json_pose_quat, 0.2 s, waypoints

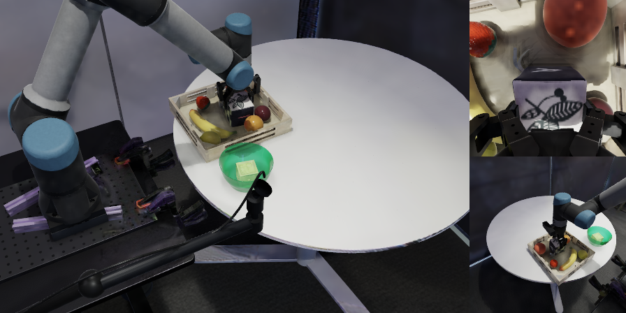R 579 182 64, 0 0 -100, 99 -15 0, 66. Camera -17 -952 1096, 32 63 -70, 89 -46 -1
{"arm": {"position": [0.579, 0.182, 0.064], "rotation": [0.002, -0.760, -0.650, -0.002], "gripper": 0.066}}

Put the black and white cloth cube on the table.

{"arm": {"position": [0.578, 0.182, 0.068], "rotation": [0.002, -0.760, -0.650, -0.001], "gripper": 0.026}}
